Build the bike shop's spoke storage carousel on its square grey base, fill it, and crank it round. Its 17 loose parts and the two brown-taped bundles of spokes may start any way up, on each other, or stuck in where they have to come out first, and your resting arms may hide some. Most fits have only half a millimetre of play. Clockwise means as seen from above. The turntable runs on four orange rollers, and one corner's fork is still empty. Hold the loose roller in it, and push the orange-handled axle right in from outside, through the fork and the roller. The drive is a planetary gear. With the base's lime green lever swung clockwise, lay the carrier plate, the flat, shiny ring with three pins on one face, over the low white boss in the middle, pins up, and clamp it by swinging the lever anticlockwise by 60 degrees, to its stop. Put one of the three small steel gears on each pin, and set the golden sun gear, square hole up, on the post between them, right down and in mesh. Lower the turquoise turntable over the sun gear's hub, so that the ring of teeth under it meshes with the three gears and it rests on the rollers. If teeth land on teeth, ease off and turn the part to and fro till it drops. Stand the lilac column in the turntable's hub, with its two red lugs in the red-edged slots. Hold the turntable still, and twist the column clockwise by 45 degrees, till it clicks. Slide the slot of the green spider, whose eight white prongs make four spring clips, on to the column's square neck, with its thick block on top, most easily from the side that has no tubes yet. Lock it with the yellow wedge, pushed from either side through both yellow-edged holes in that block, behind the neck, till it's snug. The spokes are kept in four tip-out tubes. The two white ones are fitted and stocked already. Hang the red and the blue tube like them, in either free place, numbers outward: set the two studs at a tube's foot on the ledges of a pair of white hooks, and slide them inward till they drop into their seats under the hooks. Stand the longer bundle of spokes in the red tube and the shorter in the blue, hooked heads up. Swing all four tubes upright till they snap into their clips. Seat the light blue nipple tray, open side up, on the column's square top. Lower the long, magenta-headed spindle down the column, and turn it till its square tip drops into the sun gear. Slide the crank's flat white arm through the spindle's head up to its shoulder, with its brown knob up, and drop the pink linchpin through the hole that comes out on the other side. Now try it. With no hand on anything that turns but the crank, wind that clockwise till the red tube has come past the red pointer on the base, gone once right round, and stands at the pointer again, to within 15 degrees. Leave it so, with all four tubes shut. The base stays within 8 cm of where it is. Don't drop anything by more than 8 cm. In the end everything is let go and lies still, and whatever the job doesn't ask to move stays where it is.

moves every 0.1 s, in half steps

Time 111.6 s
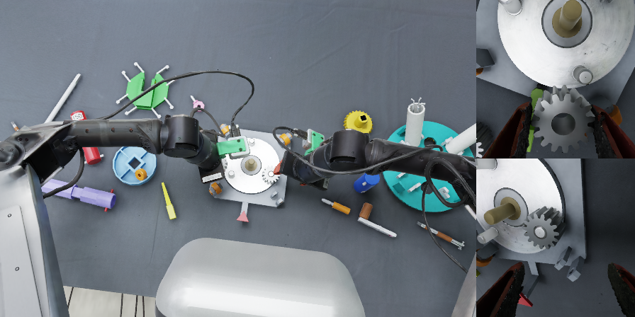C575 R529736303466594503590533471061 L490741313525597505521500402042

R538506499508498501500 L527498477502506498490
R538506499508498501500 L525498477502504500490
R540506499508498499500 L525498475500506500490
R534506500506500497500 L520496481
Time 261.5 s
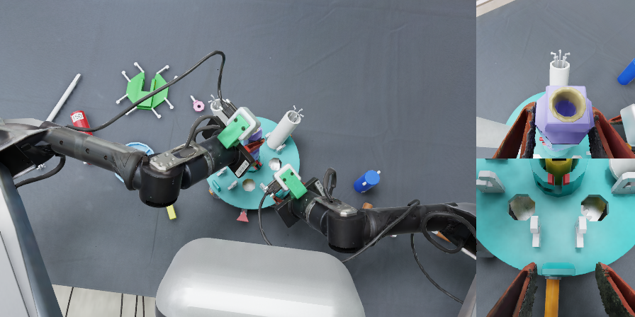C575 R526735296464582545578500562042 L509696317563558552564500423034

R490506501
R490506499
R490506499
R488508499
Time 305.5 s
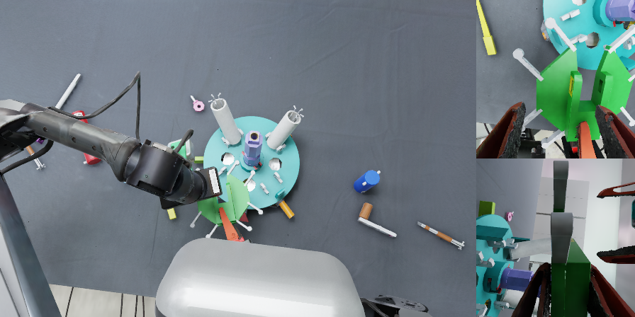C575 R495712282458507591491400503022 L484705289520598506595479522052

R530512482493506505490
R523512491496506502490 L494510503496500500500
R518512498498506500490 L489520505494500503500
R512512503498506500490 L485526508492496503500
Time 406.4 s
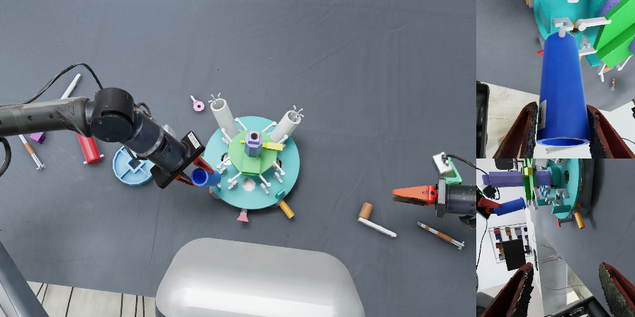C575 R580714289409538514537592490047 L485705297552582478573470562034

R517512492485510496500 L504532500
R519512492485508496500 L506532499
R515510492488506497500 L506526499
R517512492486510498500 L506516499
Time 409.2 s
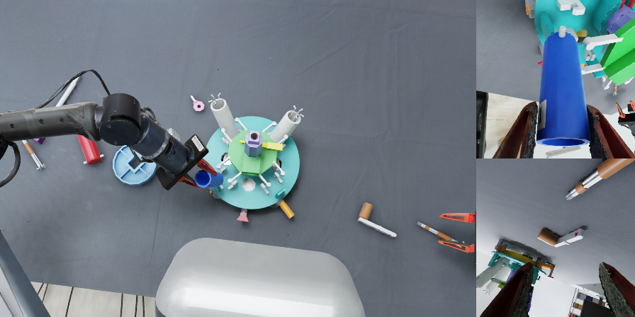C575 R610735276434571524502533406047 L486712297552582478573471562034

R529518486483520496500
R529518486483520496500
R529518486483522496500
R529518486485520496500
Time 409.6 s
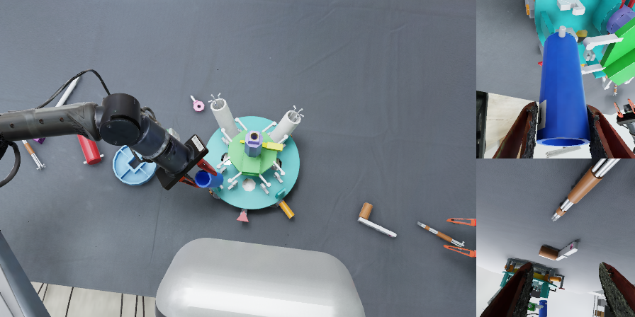C575 R615738274439576524487521403047 L486712297552582478573471562034

R527518487485518496500
R519514490490514497500
R517512492492512499500
R517512492492514499500
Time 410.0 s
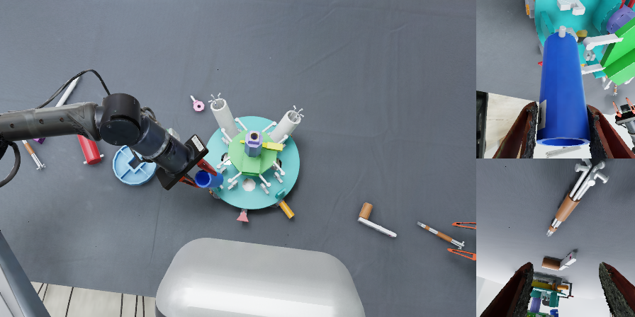C575 R618741272442578525479515403047 L486712297552582478573471562034

R519512492490514497500
R519512490490514497500
R515510492492512497500
R515510492494510497500
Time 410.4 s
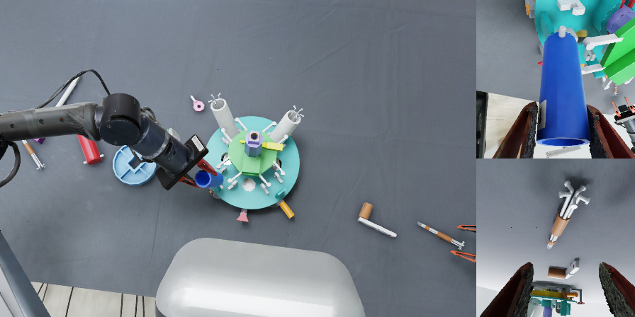C575 R622743271446581525469509405047 L486712297552582478573471562034

R513510492494508499500
R511508493494508499500
R511508493494508499500
R511508495496508498500
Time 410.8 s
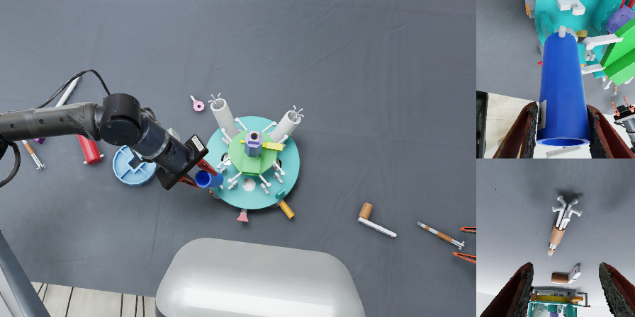C575 R623744270448582525464506407047 L486712297552582478573471562034

R509508495496508498500
R511506495496506498500
R509506495496506498500
R509506495496506498500
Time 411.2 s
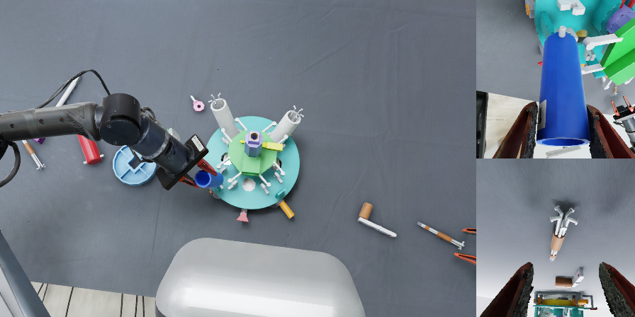C575 R624745270450583525460504408047 L486712297552582478573471562034

R507506495496504498500
R507506495496506500500
R509506495496506500500
R509506495496508498500
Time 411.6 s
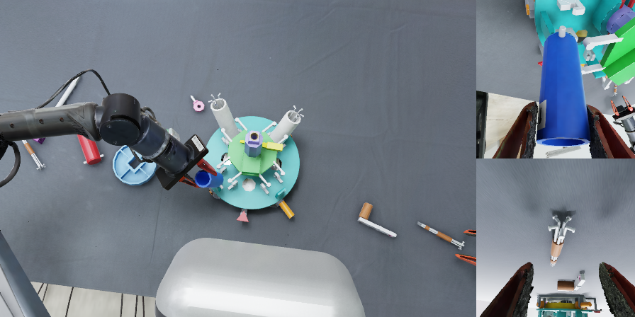C575 R626746269451584525457502410047 L486712297552582478573471562034

R509506495496508498500
R509506495496506498500
R505506495
R503504496
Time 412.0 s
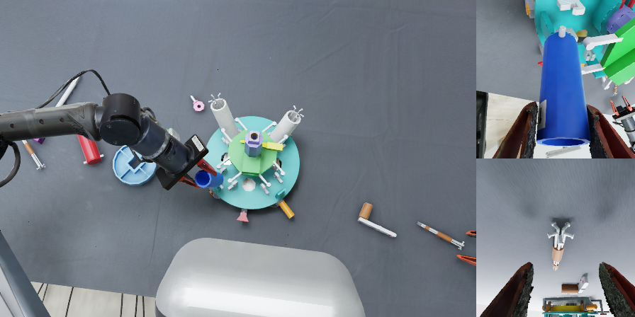C575 R627746269452584525454500411047 L486712297552582478573471562034

R502502498
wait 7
L502502502
L506504503
L509504505
L507504505
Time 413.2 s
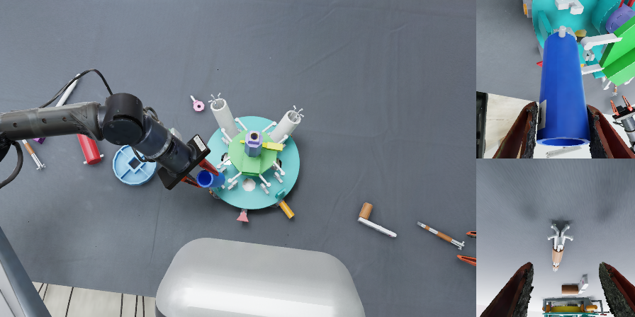C575 R627747269453584525454500411047 L487712297552582478573470562034

L507504505
L507504505498500502490
L509504505
L506504503
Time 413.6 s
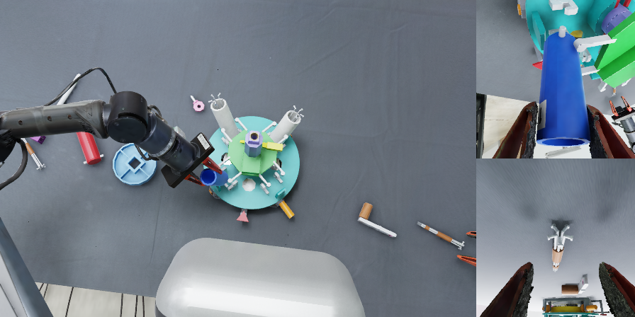C575 R627747269453584525454500411047 L489712298552582478573470561034

L506504503
L506506503
L507506505500502502490
L504506503
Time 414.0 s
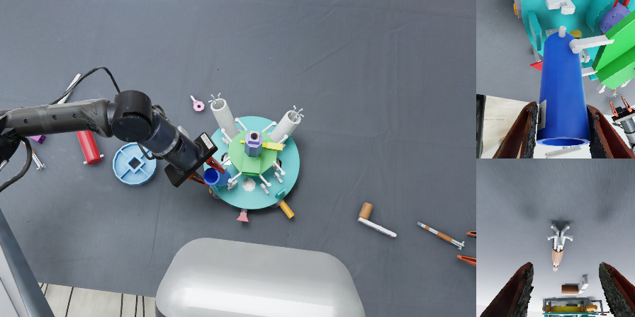C575 R627747269453584525454500411047 L490713299552583477574471561034

L502506504
L502508504498500504490
L503510506497500504490
L502508504
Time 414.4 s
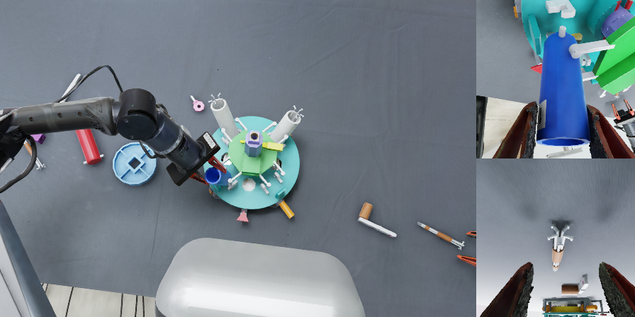C575 R627747269453584525454500411047 L491715299550583476574473561034

L502508504496498502490
L502508504497500504490
L502508504497500504490
L504506502
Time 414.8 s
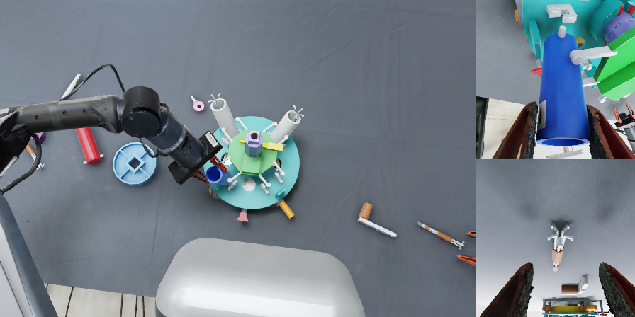C575 R627747269453584525454500411047 L491716300548584475575475561034

L502506502498500502490
L502508504497500504490
L502510504
L502508502
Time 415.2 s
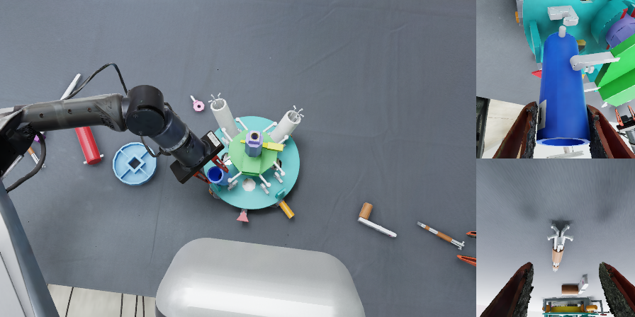C575 R627747269453584525454500411047 L491717300547584474575478562034

L502508502498500502490
L502508504497500504490
L502510504
L502506502
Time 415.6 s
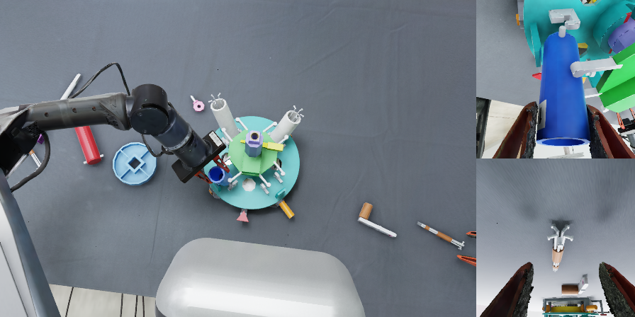C575 R627747269453584525454500411047 L492719301545585473576480562034

L500508502498498502490
L500508502
L500508500
L500508500498500502490
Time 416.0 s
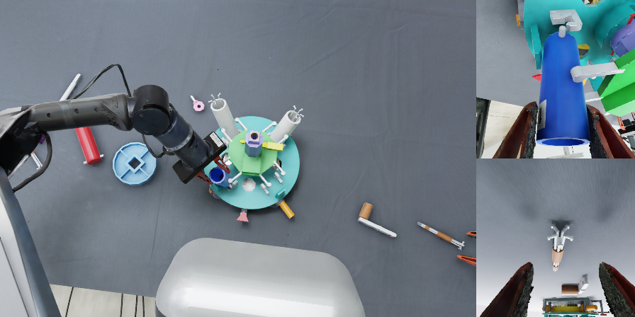C575 R627747269453584525454500411047 L492720300545585472576480562034

L500510502
L500508502
L500508502
L500510502
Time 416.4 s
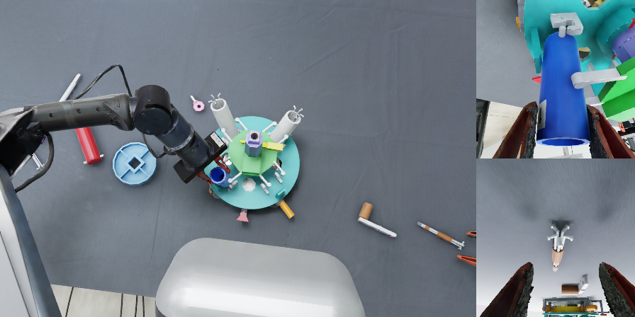C575 R627747269453584525454500411047 L492721301544585472576481563034

L500512502
L500512502
L498510500498500502490
L498510500
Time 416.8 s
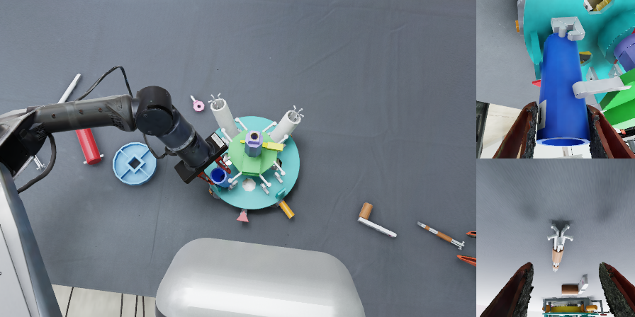C575 R627747269453584525454500411047 L492723301544585471576482563034

L498506500
L498506500
L498504500
L498502500
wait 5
L498504500502500498490
L496504498505500493490
L494504499507500491490
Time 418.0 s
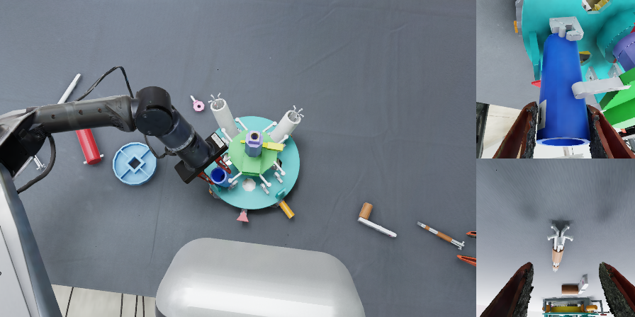C575 R627747269453584525454500411047 L492723301546585472576480562034

L494504499507500489490
L494506499508500487490
L494508499512500484490
L494510497510498487490
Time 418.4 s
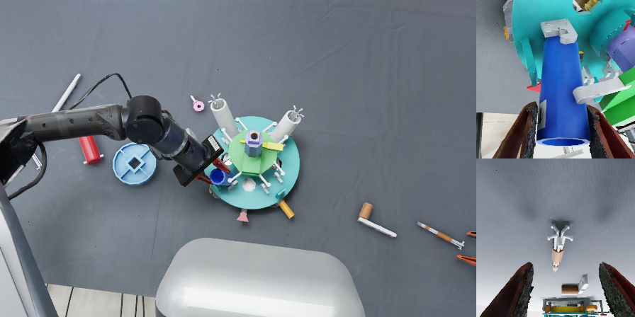C575 R627747269453584525454500411047 L492724301553582477574469560034

L492508497507498491490
L494506499503500496490
L494506497502500496490
L496506497502498496490
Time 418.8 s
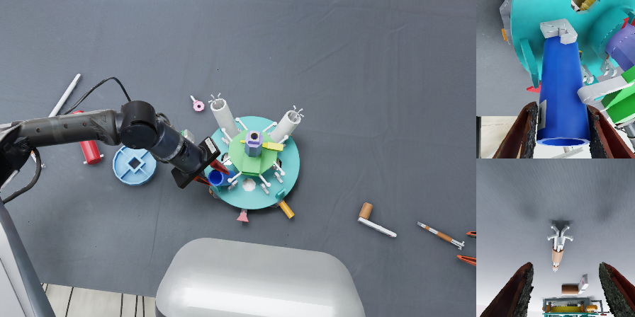C575 R627747269453584525454500411047 L492724301555581479573465559034

L493506495503498496490
L493504495
L496504497
L498504496
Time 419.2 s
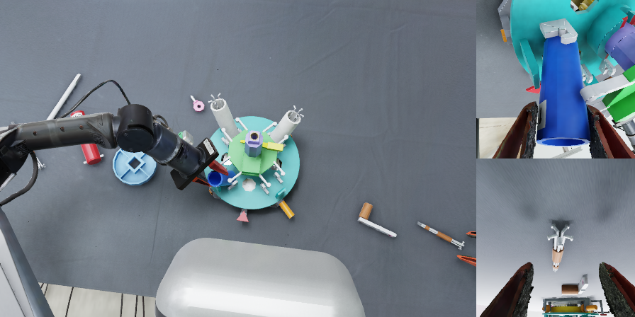C575 R627747269453584525454500411047 L492724300557580481572462559034

L498504498
L498504498
L498502498
L498502498
L498502498
L498502498
L498502498
L498502498
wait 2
L498502498500500500521
L498502498500500500521
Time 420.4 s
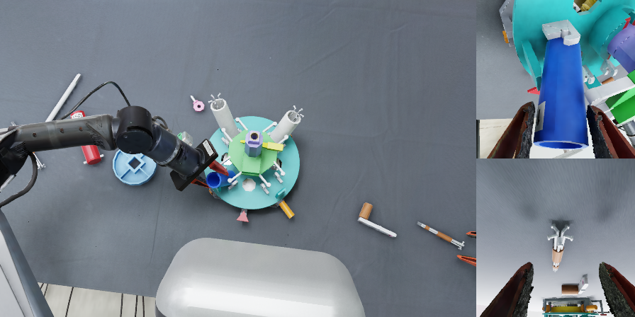C575 R627747269453584525454500411047 L491726300557580481572462559045

L500498500500500498515
L503490506
L503492506
L502494504
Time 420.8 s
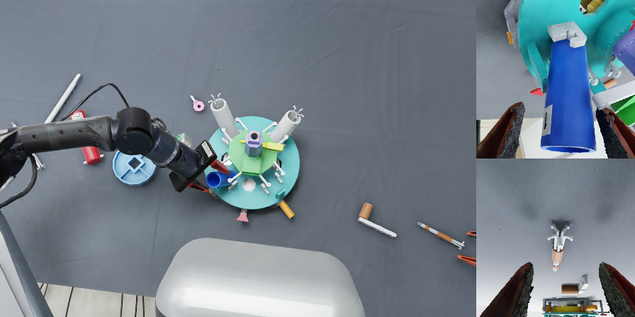C575 R627747269453584525454500411047 L491726300557580481572463559053

L502496502
hold
hold
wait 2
R498508502500504498485
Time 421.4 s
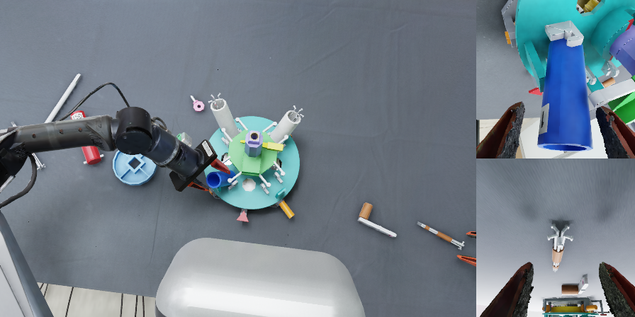C575 R627747269453584525454500411047 L491726300558579481571462559053

R497514504498504498485
R495514505498502498491
R491514507500502498500
R493510507
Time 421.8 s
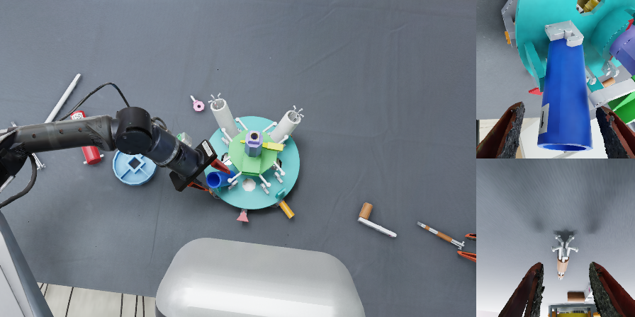C575 R628749269456586526450500413032 L491726300558579481571462559053

R490508503
R491510505
R489510505
R489510505
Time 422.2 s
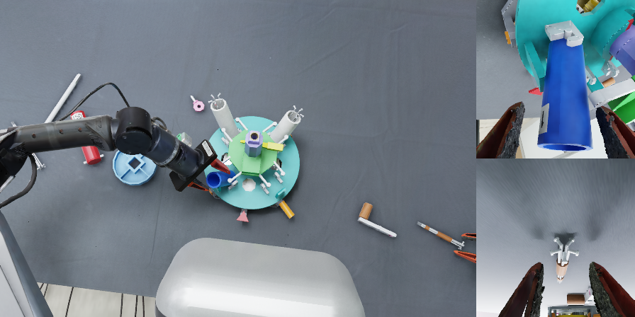C575 R627750270456586526450500413032 L491726300558579481571462559053

R490510503
R492510503
R493510505
R495510505
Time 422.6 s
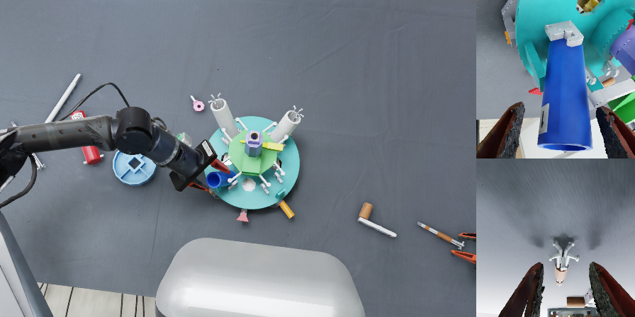C575 R626752270456586526450500413032 L491726300558579481571462559053

R493508505
R493508505
R493508505
R495510505
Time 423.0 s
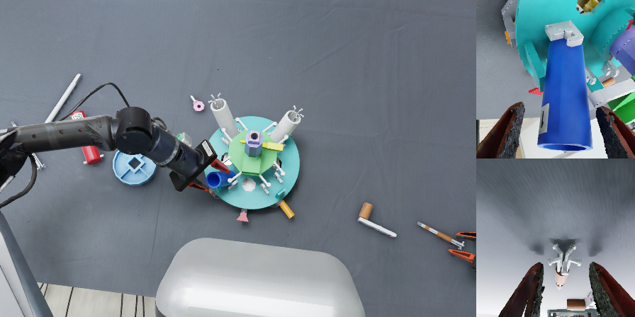C575 R625753271456586526450500413032 L491726300558579481571462559053

R494510503
R494510503
R494506503
R496504502
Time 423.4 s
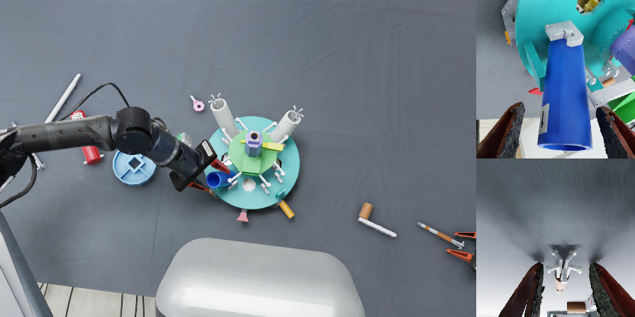C575 R625754271455586526450500413032 L491726300558579481571462559053

R496502502
R496502502
R496500502
R496500502
hold
R498500502500500500467
R498500502500500500467
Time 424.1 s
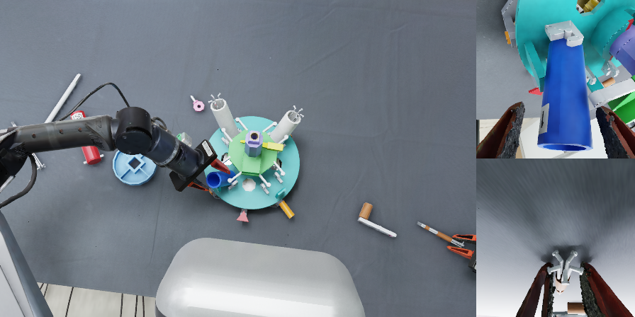C575 R624755271456586526450500413014 L491726300558579481571462559053

R500500502500500500482
R500500500500500500491
R500500500500500500491
R500500500500500500491
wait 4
R500454500 L473462509
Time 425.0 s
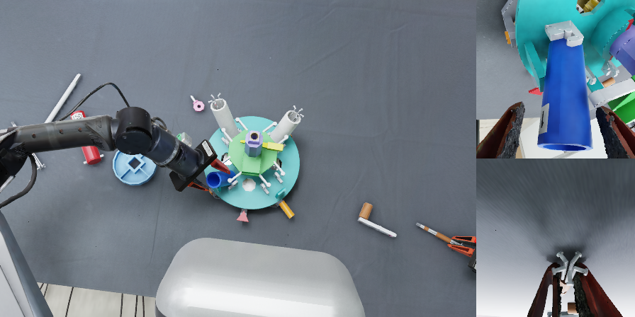C575 R624754271455586525450499413009 L491725300558579480571462559053

R500408500 L444424521
R508376503 L426404535
R523370503503502496491 L424404539
R519408504503502496491 L451438526
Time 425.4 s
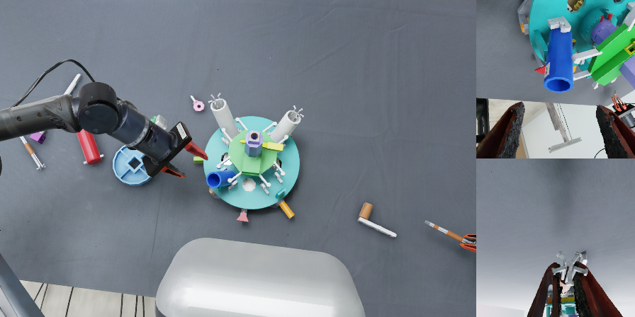C575 R623735271455586523451498413009 L479708304558579481572461558053

R513446506506502497491 L476472517
R508472501 L491492505
R504478500 L492496503
R506480497 L492496503
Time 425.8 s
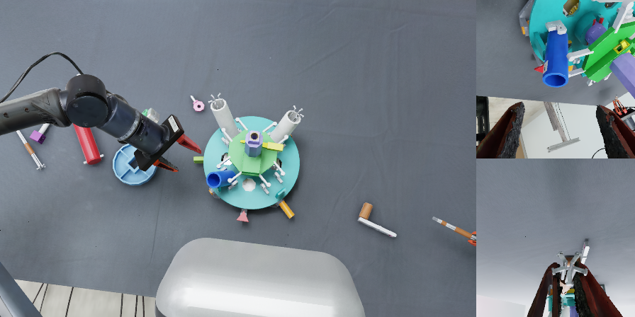C575 R624729271455586525451500413009 L477705306558579481571461558053

R506482497 L493494505
R506484497 L494494503
R504486498 L494496503
R504486498 L492498503
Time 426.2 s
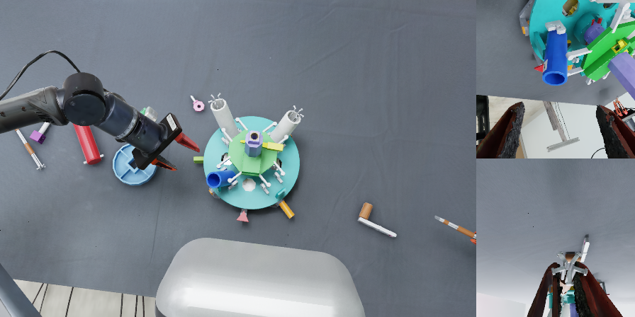C575 R624727272455586525451500413009 L476704306558579481571461558053

R503488496 L492498503
R505488495 L495496505
R503488496 L495496505
R504488498 L495496505
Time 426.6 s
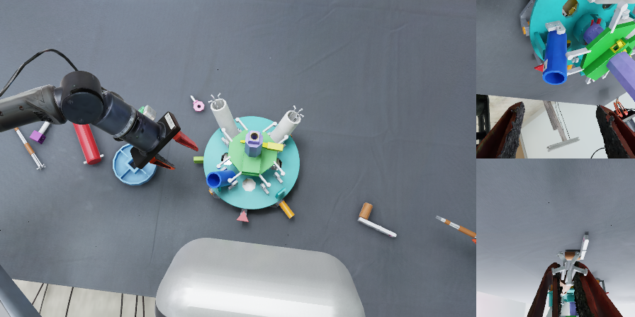C575 R624726271455586525451500413009 L476703306558579481571461558053

R504488498 L494498503
R503486496 L494498503
R503486496 L494496503
R505488495 L494496503
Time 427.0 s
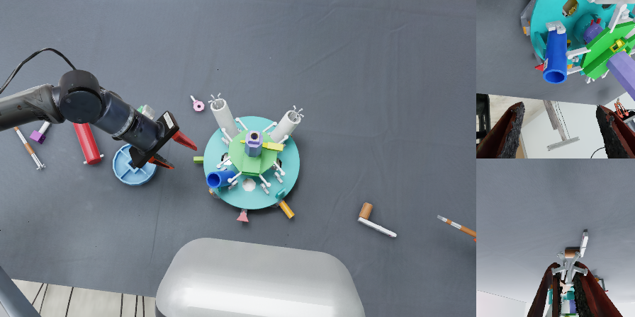C575 R624724271455586525451500413009 L475703306558579481571461559053

R506488497 L495496505
R503490496 L495498505
R504492498 L496500502
R503496496 L496500502
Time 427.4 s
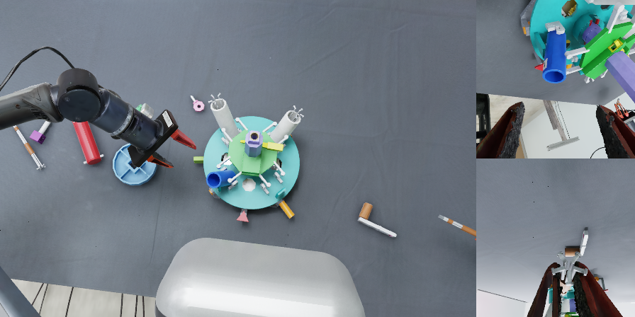C575 R624723272455586525451500413009 L475702307558579481571461559053

R503496496
R503496496
R503496496
R502498498
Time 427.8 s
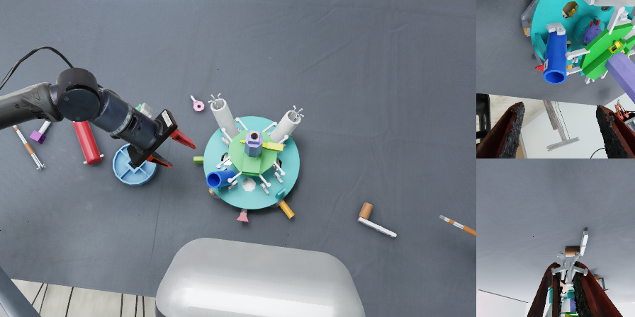C575 R624723271456586525451500413009 L474702307558579481571462559053

hold
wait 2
L495508505502500502500
L477528523509500507500
L449554548520500516500
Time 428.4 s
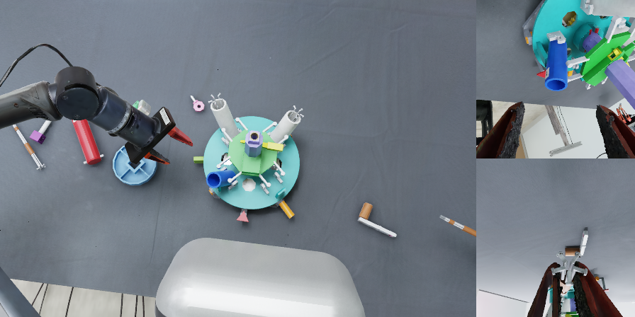C575 R624722271456586525451500413009 L472705310555582485573461556053

L420580568527498525500
L395598577530498533500
L369606580531500539500
L350608577530500545500
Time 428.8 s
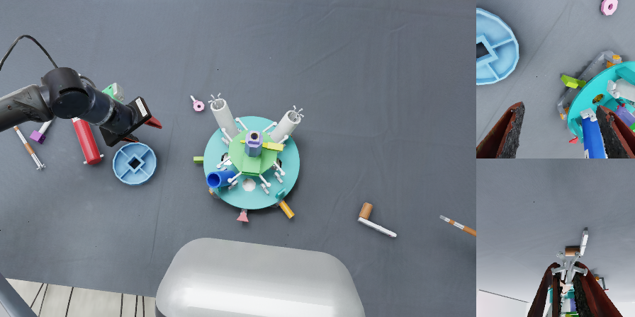C575 R624722271456586525451500413009 L453720325538592503581465548053

L335602566526500549500
L331590553522502550500
L338574540518502548500
L356558528511502543500
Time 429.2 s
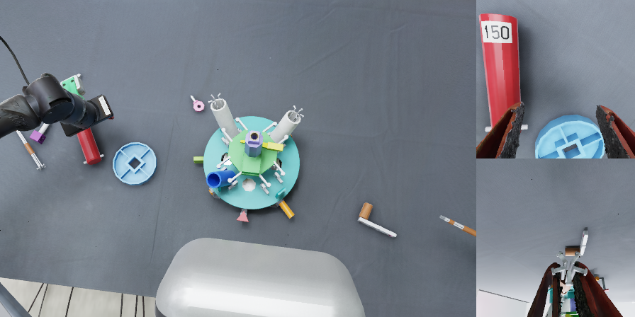C575 R624722271456586525451500413009 L417738338501598521591490541053

L389542516508502533500
L432526506504500520500
L472514499501500508500
L494506499
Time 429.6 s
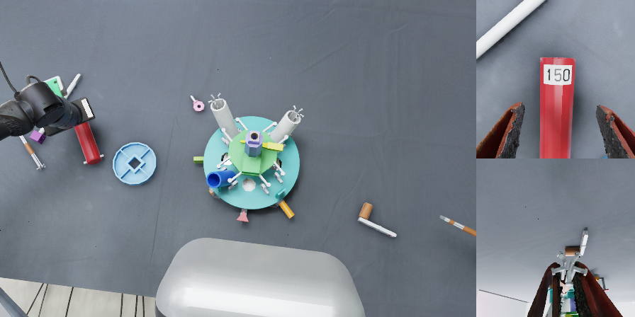C575 R624722271456586525451500413009 L406742340490597523591500541053

hold
hold
hold
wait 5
R498500502
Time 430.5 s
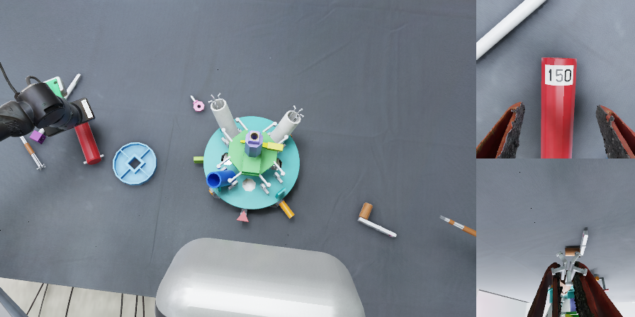C575 R624722271456586525451500413009 L405743339489597523591500541053

R491500509504494500492
R482498518508484499492
R469498530512476499492
R455498544514470498492
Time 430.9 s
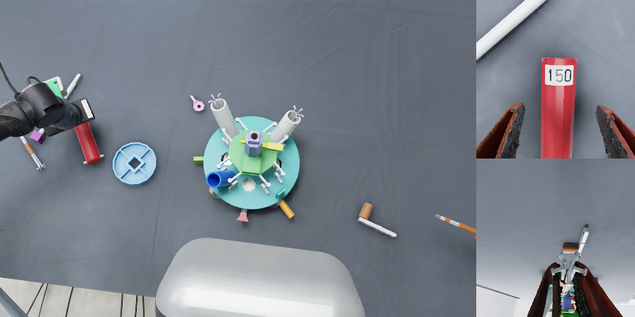C575 R621722274454585525460505409009 L405743339489597523591500541053

R444496553518462498492
R435494560522454497492
R426492567526450497492
R416488571528446497492
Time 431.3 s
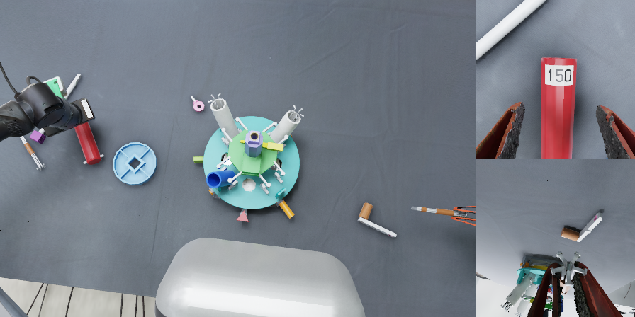C575 R611721283449583523485518403009 L405743339489597523591500541053

R406484574532440496492
R396480575536436496492
R388474574538432495492
R380468571540428495492
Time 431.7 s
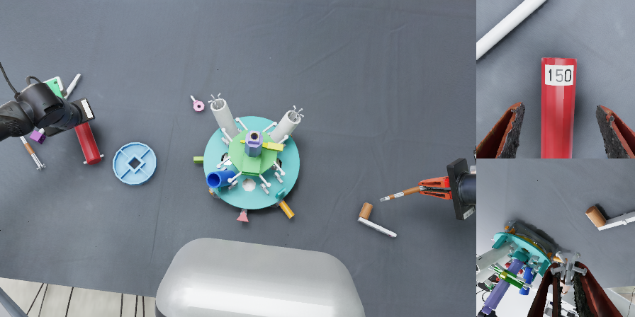C575 R594717295442579519526540412009 L405743339489597523591500541053

R373464568544426495492
R365460563546424496492
R360456555548422496492
R357452548548422494492
